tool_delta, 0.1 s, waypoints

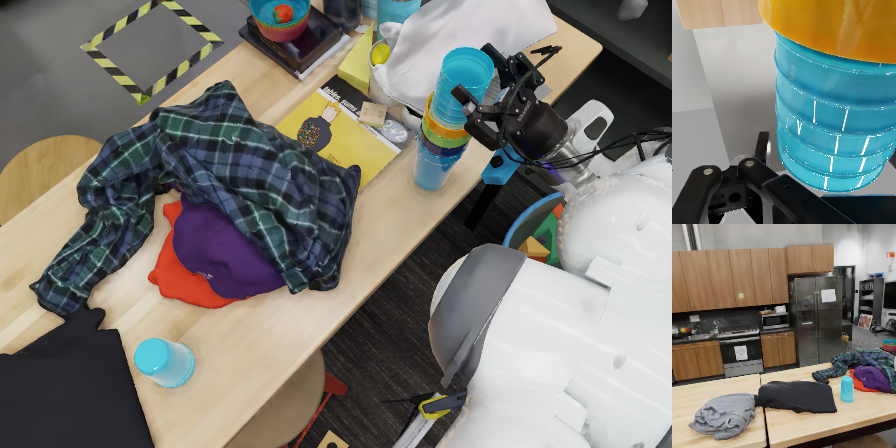R 188 585 491, -76 -42 50, -55 -1 -84, 85. Camera 909, 0 92 39, 100 0 0

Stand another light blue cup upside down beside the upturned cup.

R500500500499500500450
